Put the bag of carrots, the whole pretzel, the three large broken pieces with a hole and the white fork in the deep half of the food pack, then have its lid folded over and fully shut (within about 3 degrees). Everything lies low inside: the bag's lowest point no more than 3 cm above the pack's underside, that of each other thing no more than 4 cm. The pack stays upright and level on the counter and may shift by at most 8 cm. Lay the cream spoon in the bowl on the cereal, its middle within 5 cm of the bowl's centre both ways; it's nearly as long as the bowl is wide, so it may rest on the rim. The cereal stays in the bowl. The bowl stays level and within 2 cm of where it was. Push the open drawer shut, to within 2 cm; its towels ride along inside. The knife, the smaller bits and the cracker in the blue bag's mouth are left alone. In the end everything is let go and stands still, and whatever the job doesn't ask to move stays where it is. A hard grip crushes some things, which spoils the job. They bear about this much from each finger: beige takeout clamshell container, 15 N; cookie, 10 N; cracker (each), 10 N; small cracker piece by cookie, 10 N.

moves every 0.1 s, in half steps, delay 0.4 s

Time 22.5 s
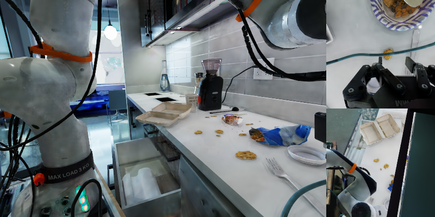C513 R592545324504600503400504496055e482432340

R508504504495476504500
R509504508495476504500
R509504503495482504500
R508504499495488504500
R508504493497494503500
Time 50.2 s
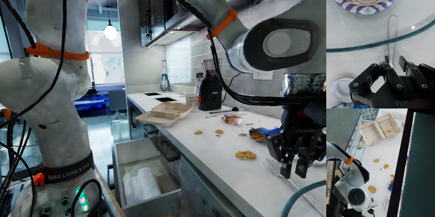C513 R572558330499600500400499498027e475428345

R504504505
R504500505
R504500505499500496472
R501500504499502498472
R498502501499502498475
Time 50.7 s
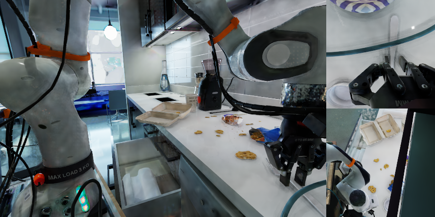C513 R572562330498600500400498498027e477429346

R496502499500502500485
R494502500500502500493
R494502500500502500493
R494502500500502500493
R494502500
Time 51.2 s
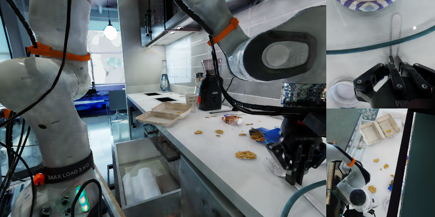C513 R574562331500600500400500498007e478429346

R494502500
R494502500
R494502500
R494488514
R493476530
R495472556
R495468571
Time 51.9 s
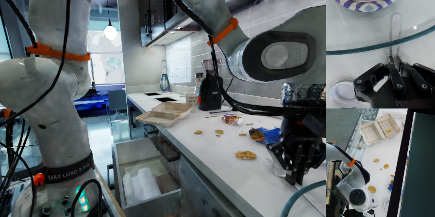C513 R574562331500600500400500499007e477429346

R498468574
R497470551
R497452551
R497434556
R497438543
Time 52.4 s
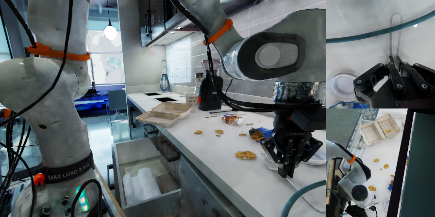C513 R573561338501600501400501500007e476428347

R498448528
R501464508494498502493
R501476496495498504493
R499482492495498504493
R503482495
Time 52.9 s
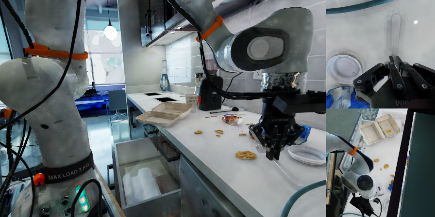C513 R573556349501600502400501500007e473427349

R505484496
R506490498
R504496499
hold
hold
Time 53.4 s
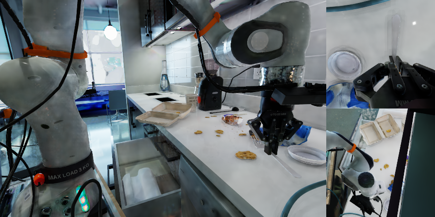C513 R572553350500600501400500499007e471426349

hold
hold
hold
hold
hold
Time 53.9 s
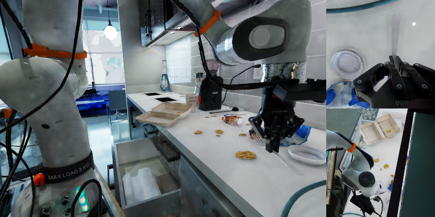C513 R572552349499600500400499499007e470426349

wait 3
R498480507500510500493
R494456514500520500493
R487432533500532500493
R477412547499542498493
R466416565499546498493
R457430577499548498493
R458452566501538497493
R453474570501536497493
R449488571500536500493
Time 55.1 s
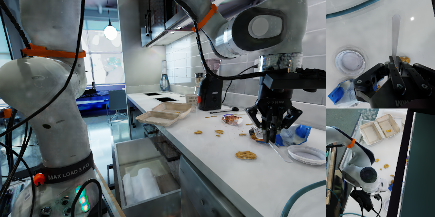C513 R572545354499600500401499516007e467424350

R448494573500536500493
R448494580499536498493
R446492582499536498493
R450492579499536498493
R450492579501536497493
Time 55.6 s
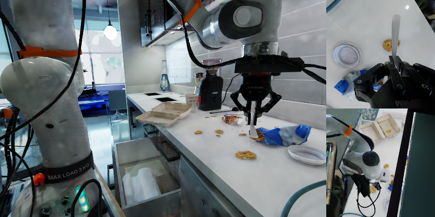C513 R566538368499600500409499541007e460422351

R450492579501538496493
R451492576501536496493
R451492578501536496493
R452492580501538496493
R455492577501536496493
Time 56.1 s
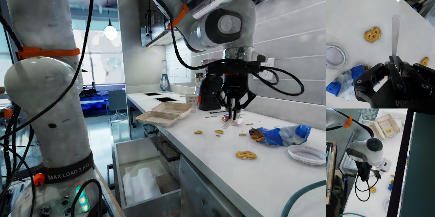C513 R558539384498600500421499561007e457421353

R456494579501536496493
R455494582501538496493
R457494577501536496493
R456494579501538496493
R458494580501538496493
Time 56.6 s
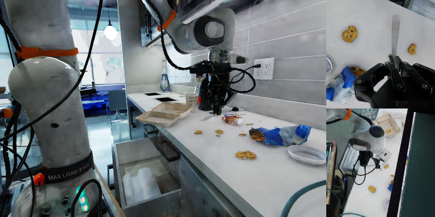C513 R551538400498600499438499578007e454420355

R462494577501536497493
R463494581501536497493
R466494584501538497493
R468496584501536497493
R467500588501538497493
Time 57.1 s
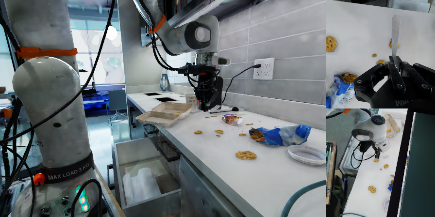C513 R542538415498600499458500591007e453420357

R468502590499538498493
R471504587500536500493
R470504591500536500493
R470504591500538500493
R471504587500536500493
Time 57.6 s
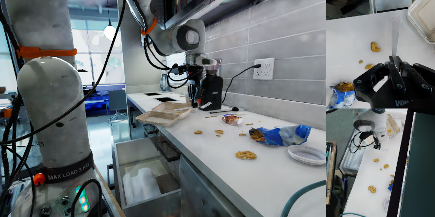C513 R534537430500600500481500598007e452421360

R468502590500536500493
R468502590499538503493
R467502588499536503493
R468502590499536503493
R466502591499538503493
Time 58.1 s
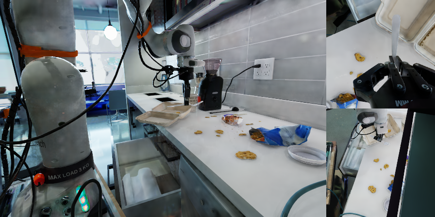C513 R527537446500600500505500600007e454422364

R467502588499536503493
R466504591499538503493
R466506592499540503493
R470506585499536503493
R470520583499534503493
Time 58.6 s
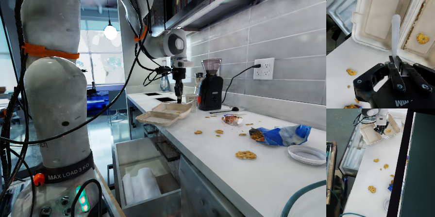C513 R520537462501600500529500596007e457425370

R469534581499532503493
R476536569499526503493
R482554556499516503493
R491564543501508502493
R496566535
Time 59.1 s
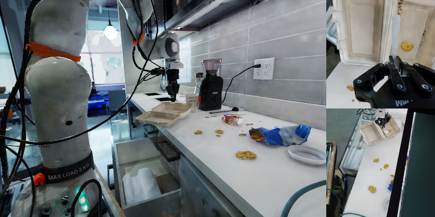C513 R514539477501600500550500586007e460428378

R499558530
R502548525
R500538521
R502532518
R503526516
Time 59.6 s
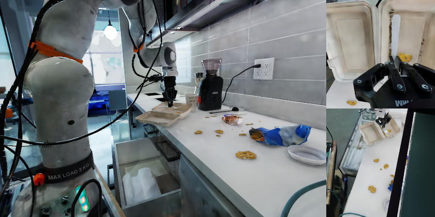C513 R510549484500600498558502582007e464434385

R503518516
R504516513
R504516513
R504520511
R504522511
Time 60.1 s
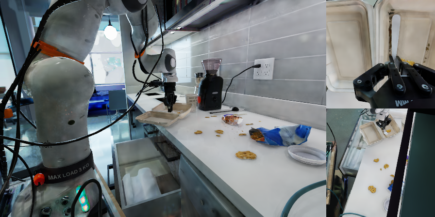C513 R509556486499600498558502582007e466437388

R504516511
R503510510
R503504510
R505500509
R505500509504500499514
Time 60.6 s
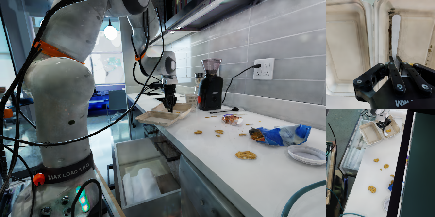C513 R509559487499600498558502582007e467438389

R503500510504500499513
R502500508502500499512
R501502504
hold
hold
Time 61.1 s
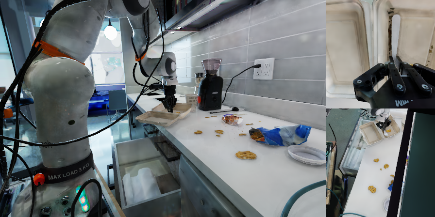C513 R509560487499600499558501582012e468438390

hold
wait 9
R501470496
R503442491
R509402474
R510368453498502501500
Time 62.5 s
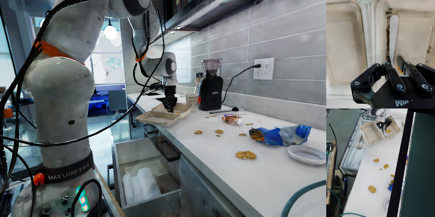C513 R510560488500600500558500582019e468438390

R513378429499502503540
R515400409499500504540
R513430395500500506537
R503464411500498506528
R500482408500498506519
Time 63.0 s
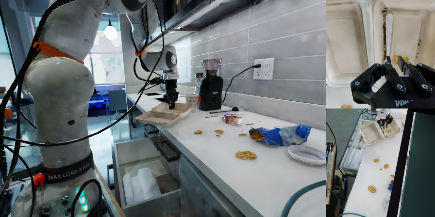C513 R513549487502600500559499581021e466435387

R501492403500498506509
R505496396500498506500
R502494413502498506500
R504492413504498505500
R505492410506498505500
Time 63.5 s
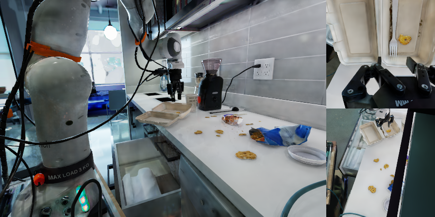C513 R519538474503600499560499580059e461428377

R510492400506498505500
R505492417506498505500
R505492417506498505500
R504494415505498503500
R508494407507498502500
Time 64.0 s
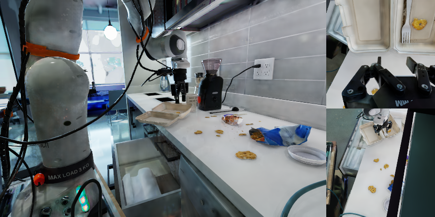C513 R523538459501600497560502580059e458425371

R502494422507498502500
R504496419507498502500
R505496417505498503500
R508498407505498503500
R506498425506498505500
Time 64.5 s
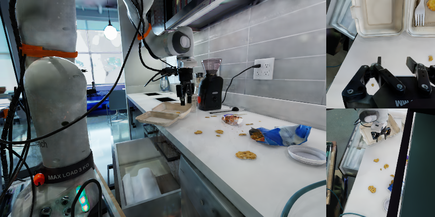C513 R529538445501600497560502580059e455422365

R504514427508500504500
R503530430507498502500
R502542428507498502500
R498536442505498503500
R495538458505498503500
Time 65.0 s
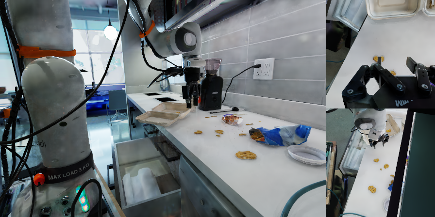C513 R534539430501600497561502579059e453421360

R492538473507498502500
R492542482507498502500
R491542486505498503500
R494540487
R495534491
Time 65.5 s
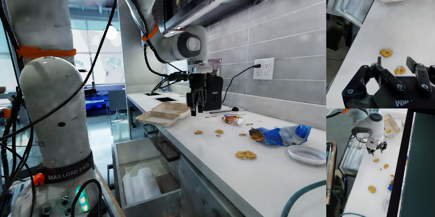C513 R537545420500600497561502579059e453421359

R497528490
R497524490
R497524490
R496524489
R495520491
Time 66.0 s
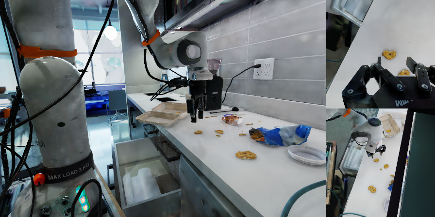C513 R537551418500600498561501579059e455421360

R493514492
R494508494
R494504494
R494504494
R494504494
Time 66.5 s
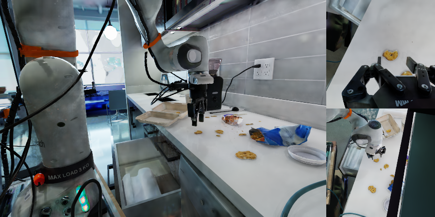C513 R537555417500600498561501579059e457422360

R494504495
R493502498
R494498502
R495496504
R495496504
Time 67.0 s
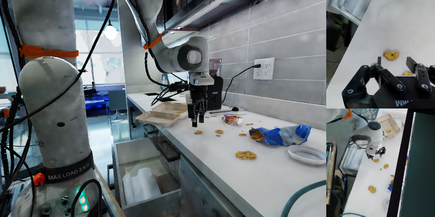C513 R537556416500600499560501580059e457422361

R496496501
R498496501
R499496498
R499496498
hold
